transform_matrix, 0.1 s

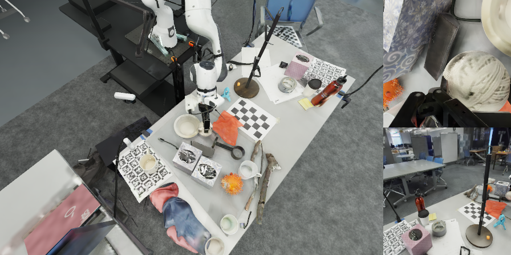R 655 -394 123, 29 -31 -91, -63 65 -42, 71. Camera 896 -793 1028, -29 35 -89, 76 64 0
matrix: -0.721 -0.629 0.290 0.655 -0.693 0.653 -0.307 -0.394 0.004 -0.422 -0.907 0.123; gripper: 0.071

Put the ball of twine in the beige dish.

matrix: -0.726 -0.625 0.286 0.652 -0.687 0.659 -0.305 -0.393 0.002 -0.418 -0.908 0.126; gripper: 0.032
